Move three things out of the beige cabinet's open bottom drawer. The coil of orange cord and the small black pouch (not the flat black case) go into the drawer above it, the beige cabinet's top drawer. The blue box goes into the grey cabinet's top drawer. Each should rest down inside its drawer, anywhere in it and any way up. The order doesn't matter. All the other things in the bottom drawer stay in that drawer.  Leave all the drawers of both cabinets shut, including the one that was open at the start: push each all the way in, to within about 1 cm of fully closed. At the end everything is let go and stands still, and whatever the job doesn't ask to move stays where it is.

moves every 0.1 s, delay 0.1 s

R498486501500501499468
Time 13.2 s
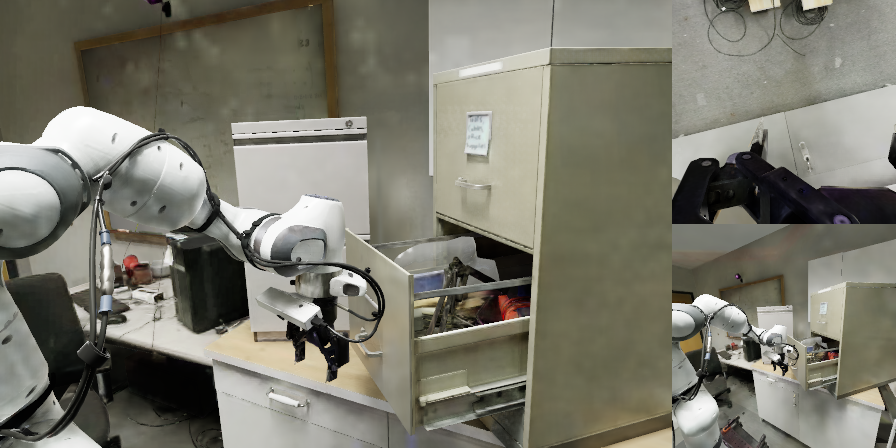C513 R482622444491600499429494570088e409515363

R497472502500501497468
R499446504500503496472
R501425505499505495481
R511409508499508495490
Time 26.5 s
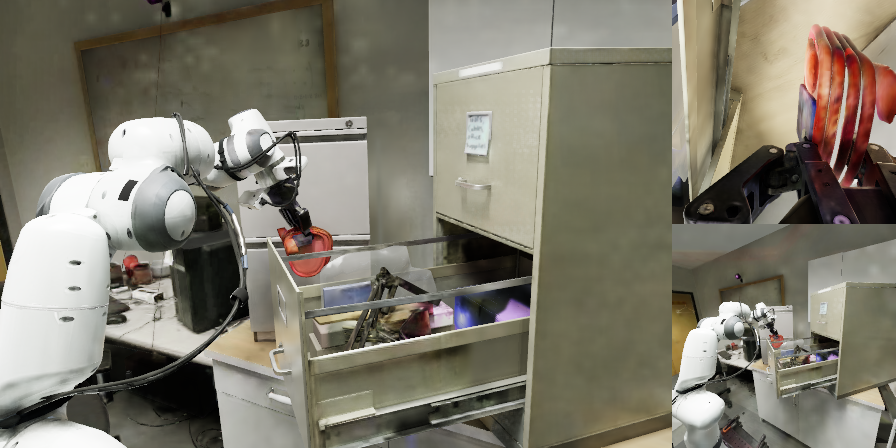C513 R475579531537592513450507586025e420529405

R469575539499492506490
R468577537499492506490
R469575534499492506490
R471573531500492505490
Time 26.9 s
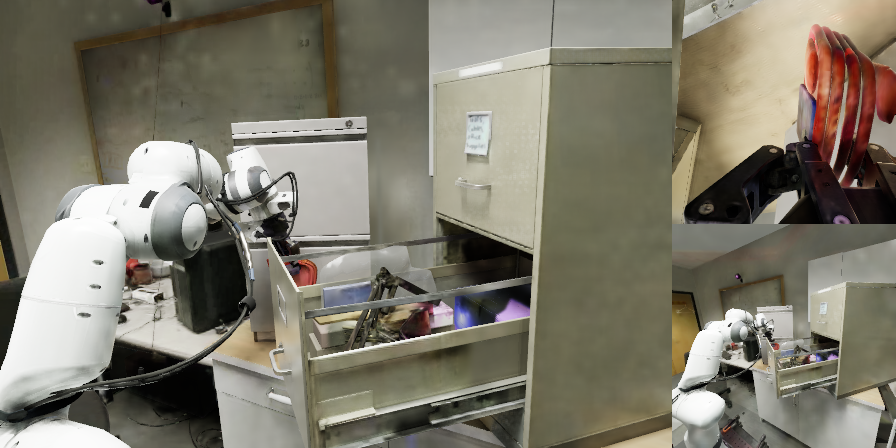C513 R464603540530594513442508581025e421535413

R475564528500492504490
R478557525501493504490
R482550522501494503490
R484547521501494503490
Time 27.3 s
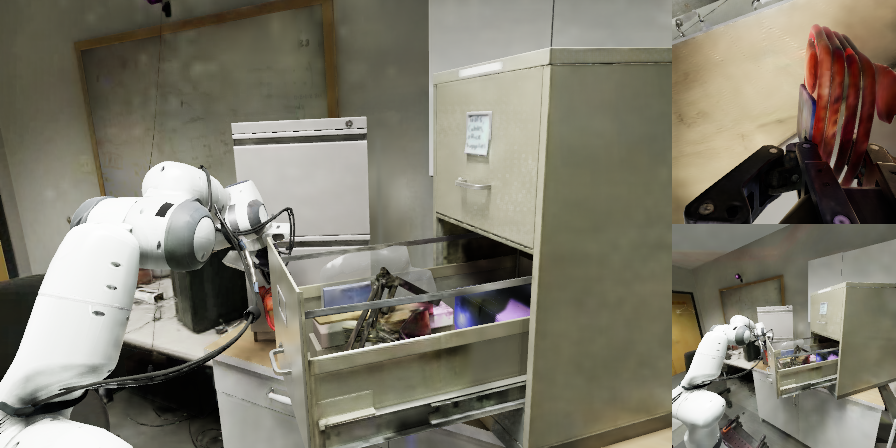C513 R455624546525596514435506576025e421540419

R489541517501495502490
R493537515501496501490
R498530512
R502525510
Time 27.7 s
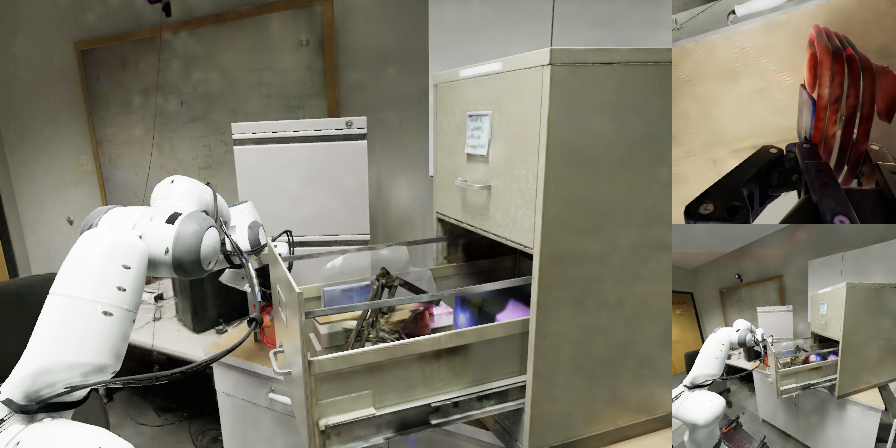C513 R450638549522596515431504573025e422545423

R504518509
R506513509
R507511508
R508510508
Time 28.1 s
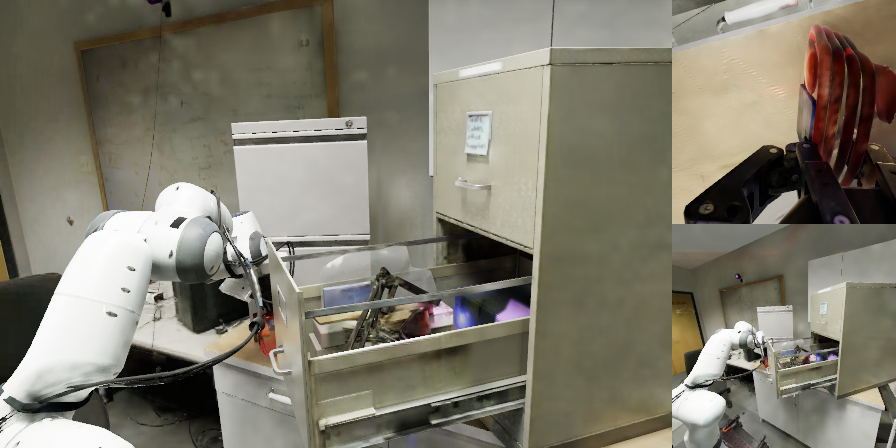C513 R449644550520597515430503572025e422547425

R508507508501500498531
R509504507501501498531
R509501507501501498531
R509501507501501498522
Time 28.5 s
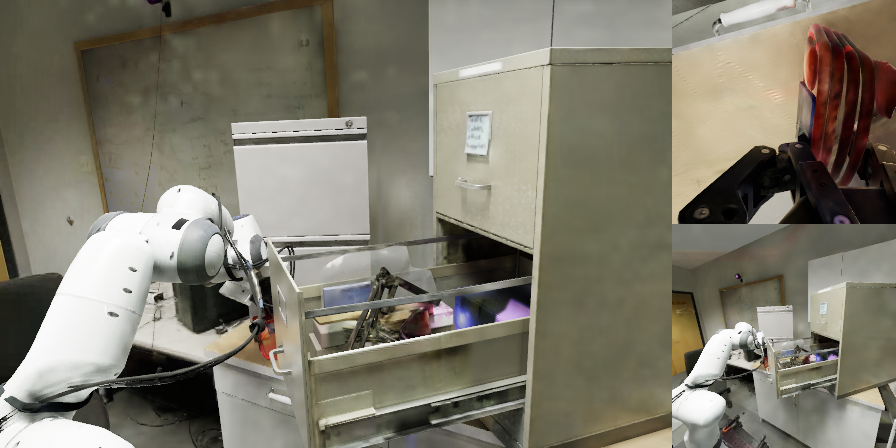C513 R448646550520597516430503572038e422548426

R509501506501501498514
R509502506500501498505
R508502505
R505503505
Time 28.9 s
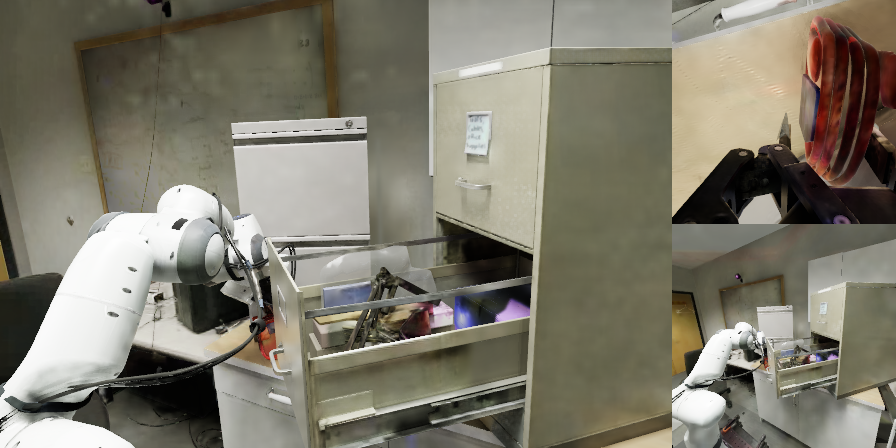C513 R450645550521596516431503572056e422548426

R501504504
R500504503
R500503501
hold
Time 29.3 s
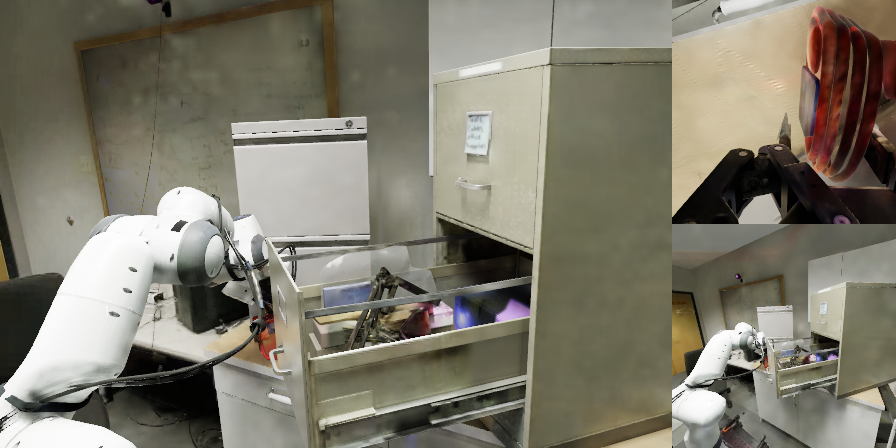C513 R451646552522596516431503572056e422549427

hold
R500499498
R500499498
hold
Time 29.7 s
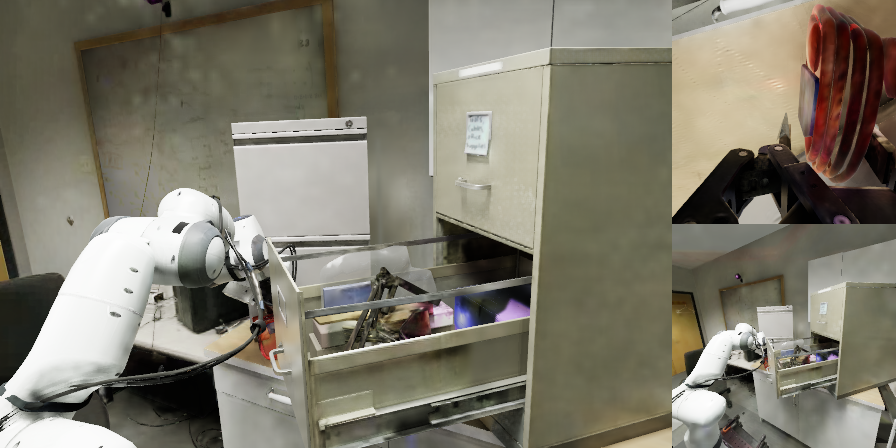C513 R451646552522596516431504572056e422550427

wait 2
R496486497
R493473494
R495453490500502499486
R497437485500503499486
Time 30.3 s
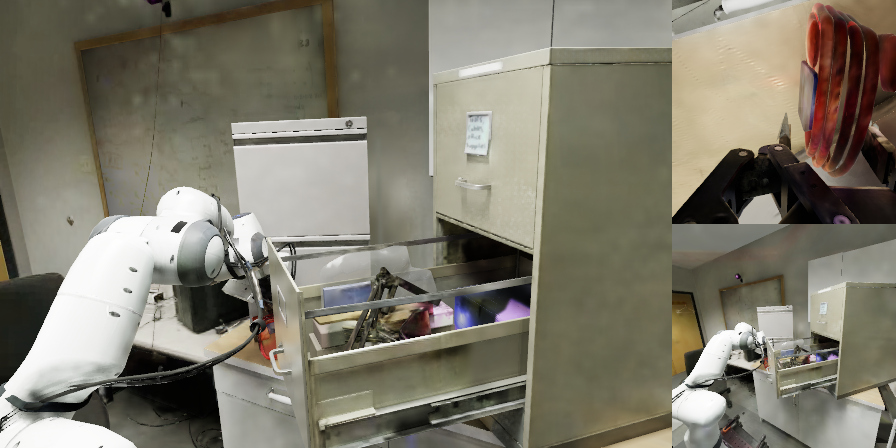C513 R451644552523596516431504572054e422548426

R508423478500507498489
R518415473500511498500
R527413468500514498500
R531415466501515498500
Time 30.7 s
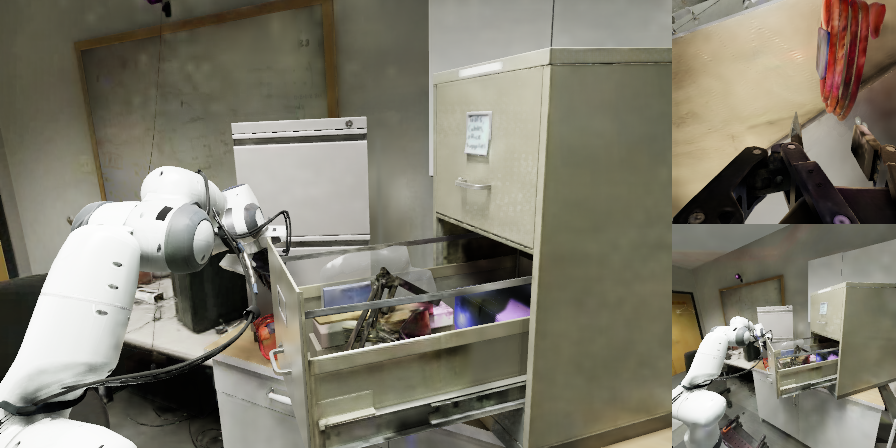C513 R454621547527595514436507576042e420541420

R533419464502515499500
R534423463502515499500
R538428460503513500500
R541432457504512501500
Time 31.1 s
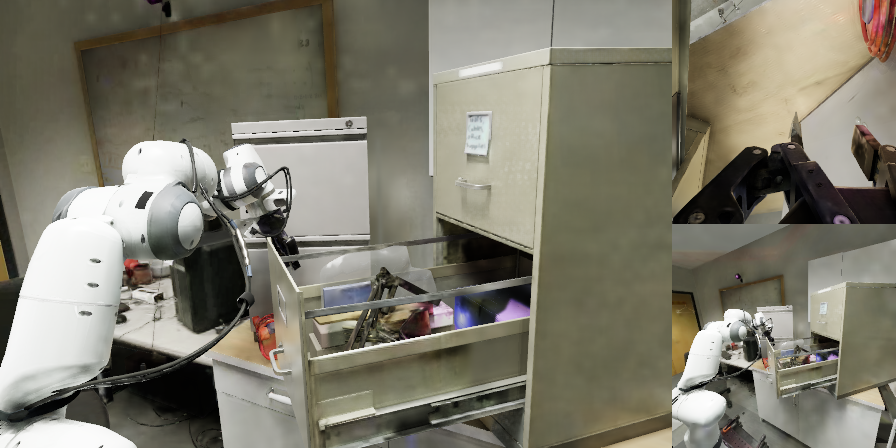C513 R466595538534594510448510585042e419534412

R545437453504511501500
R547442449504509502500
R549449444504507503500
R550455441504506503500
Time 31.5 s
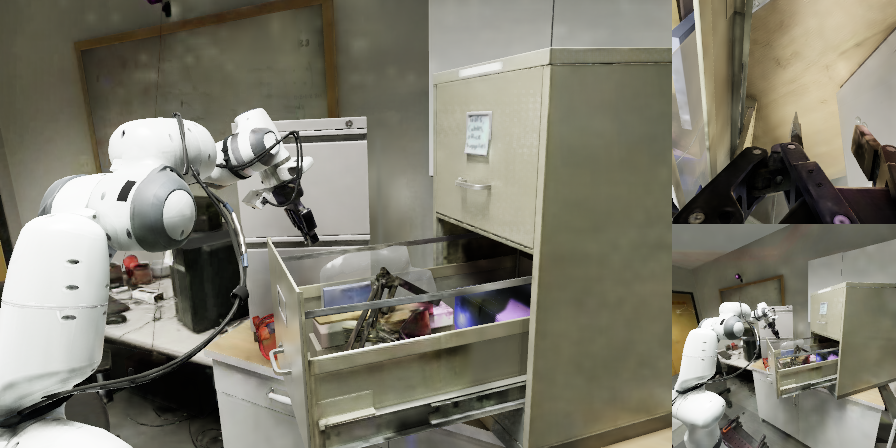C513 R482575524537592509459507591042e420528404

R552468435504505504500
R553480431504504505500
R553496427504504506500
R553507427504503506500
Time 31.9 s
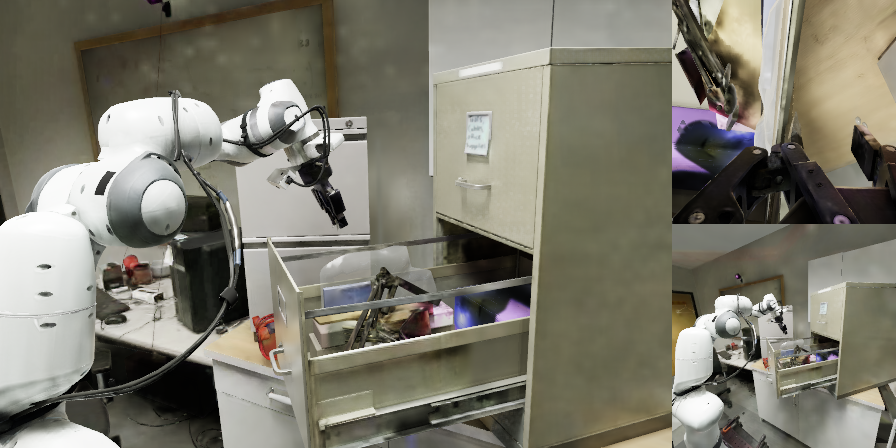C513 R501562506536593509466504594042e422523395

R552521430504502506500
R550532432505502507500
R547545438505501507500
R546553443506501507500
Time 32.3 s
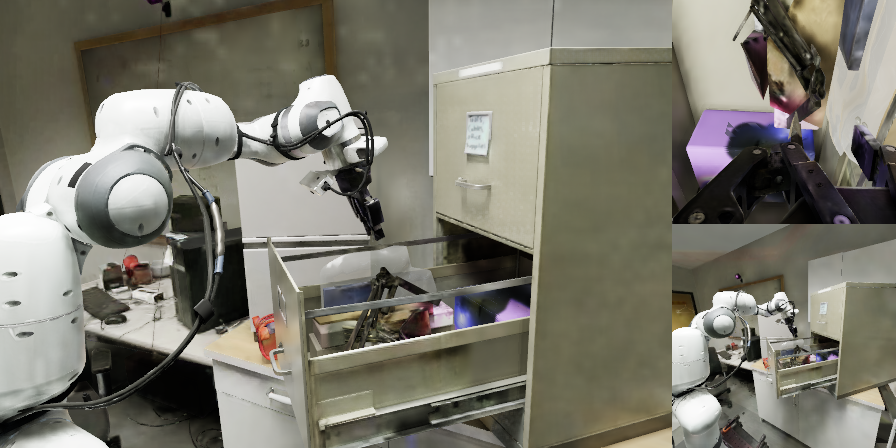C513 R520566484531595509471501596042e423521386

R538561458506500506500
R531565472507500505500
R519558489506499503500
R512550502506499502500
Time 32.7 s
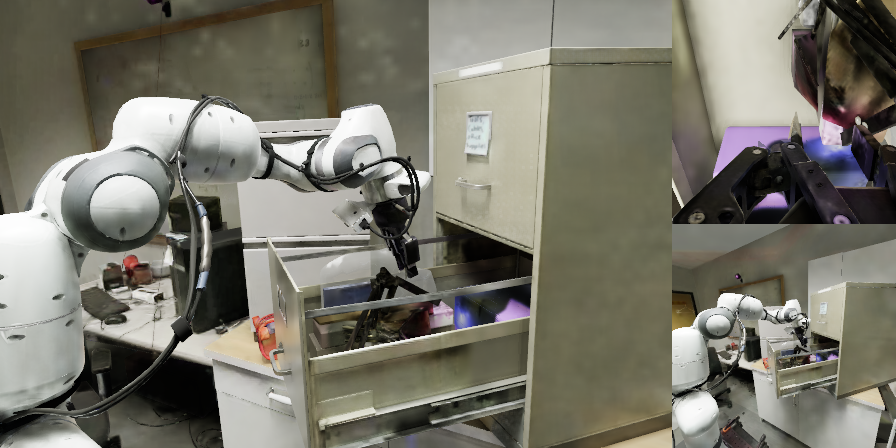C513 R532581471526596511473497596042e426520383

R505532506505499501500
R502517506504499501500
R501506503504499500500
R500501502504499500500
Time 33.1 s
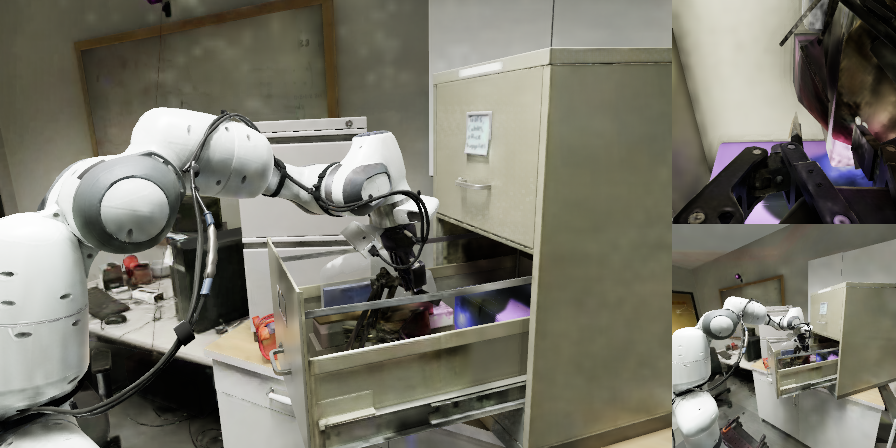C513 R535593471524596512473494596042e428521384

R500501501504499500500
R500501501504499500500
hold
R499502498
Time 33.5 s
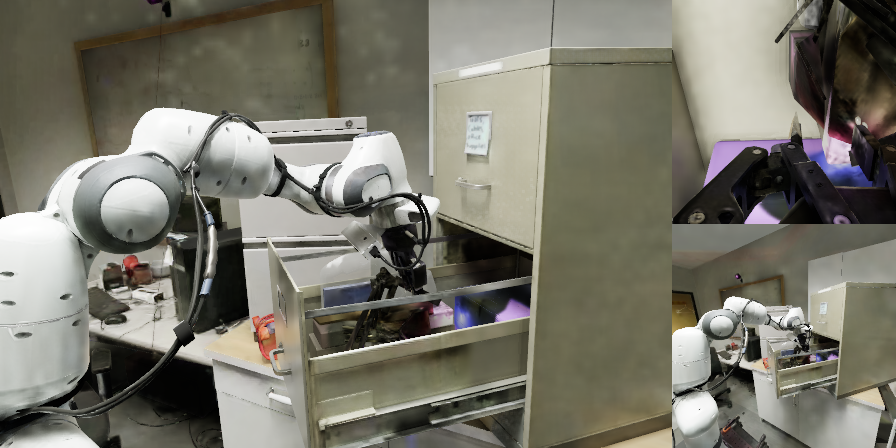C513 R536593472524596515472492596042e428521384

R497501498
R496499499
R496499500
R497499501
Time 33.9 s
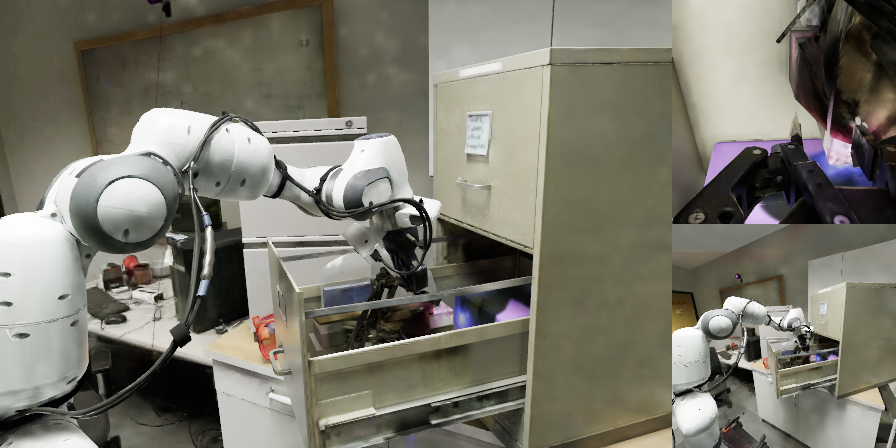C513 R536593471524596516472491596042e428521384

hold
hold
hold
hold
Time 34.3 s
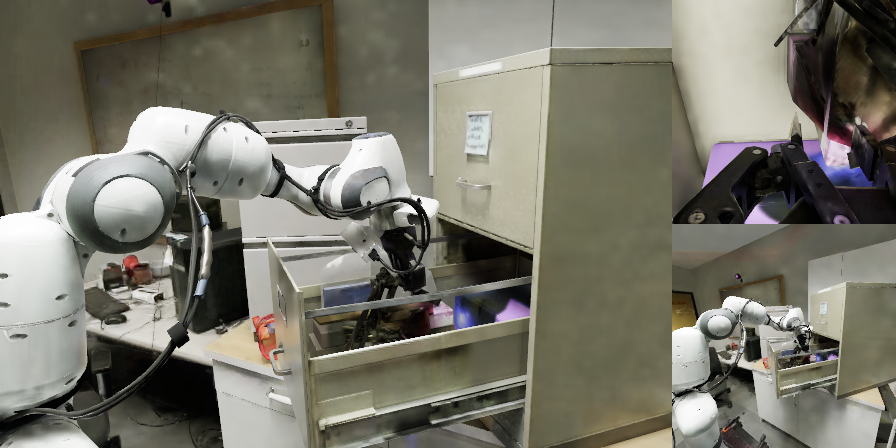C513 R535593471524596516472491595042e427521383

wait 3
R503508501
R505516502
R506524503
R507528504
R508530505499499500500
R508530505
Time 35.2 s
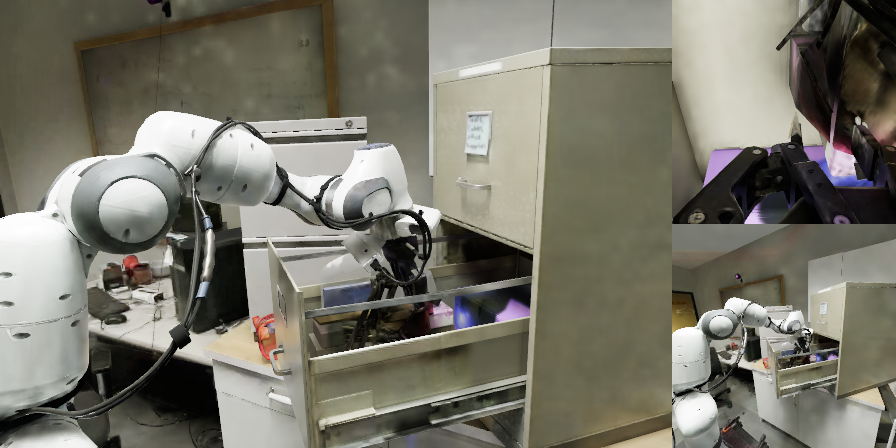C513 R536599471524596516472491596042e428521384

R508524502
R508519499
R507512496
R507507493
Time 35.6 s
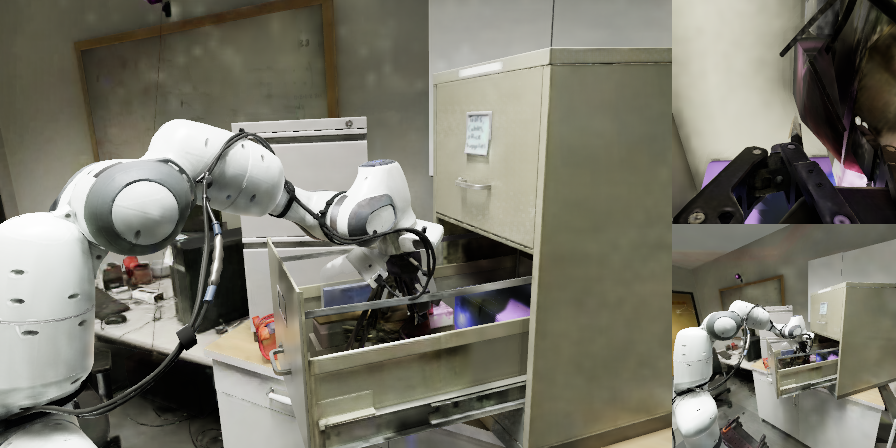C513 R538606471524596516472492596042e430523386

R506506492
R506506491
R504512493
R503517494
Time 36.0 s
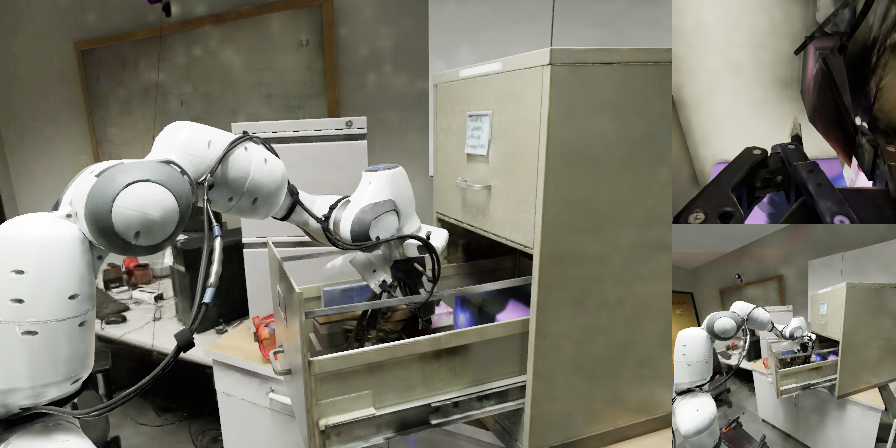C513 R539608469524596516472491595042e431523386

R501522496
R501525497
R502527497
R502527498
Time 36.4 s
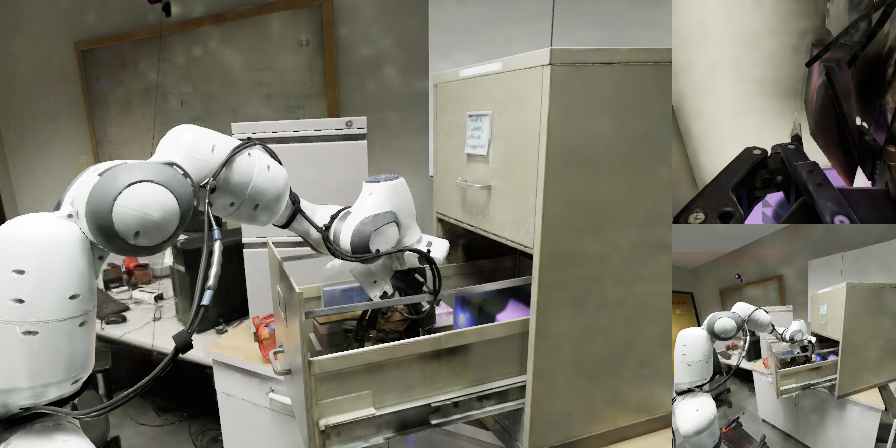C513 R539612468524596516471491595042e431523386

R503520498500499501460
R503512499500499501460
R503506499500499500461
R503505497499499500470
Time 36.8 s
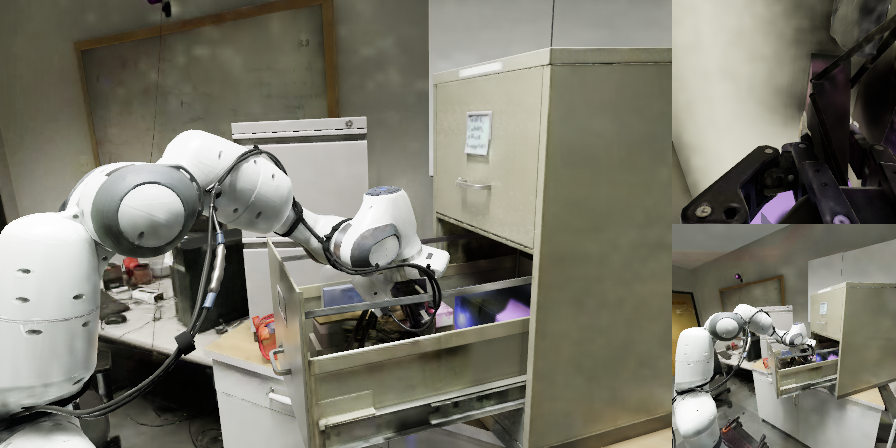C513 R539618468524596517471490595027e432524387

R503505498499499500477
R502505498499499500477
R502505498499500500477
R502505498
